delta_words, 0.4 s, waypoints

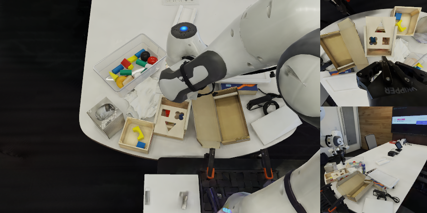R 69 780 450, 1 100 1, -98 1 19, 1. Camera 1008, 1 89 45, 100 -1 0

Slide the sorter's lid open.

R right 7 down 75 away 3 tipnear 1 cw 1 close 1
